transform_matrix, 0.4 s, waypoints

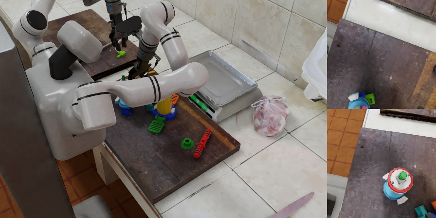R 260 14 260, -4 38 -92, 98 20 4, 42. L 307 209 273, 2 -14 -99, 93 36 -4, 31. Camera -221 -833 1010, 42 60 -68, 82 -58 0
right matrix: -0.198 0.979 -0.041 0.260 0.903 0.198 0.382 0.014 0.382 0.039 -0.923 0.260; gripper: 0.042
left matrix: -0.363 0.932 0.016 0.307 0.922 0.361 -0.137 0.209 -0.133 -0.035 -0.990 0.273; gripper: 0.031

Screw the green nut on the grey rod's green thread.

right matrix: -0.568 0.823 -0.015 0.304 0.800 0.557 0.224 -0.081 0.193 0.115 -0.975 0.190
left matrix: -0.438 0.882 0.174 0.287 0.742 0.464 -0.483 0.201 -0.507 -0.082 -0.858 0.276; gripper: 0.030
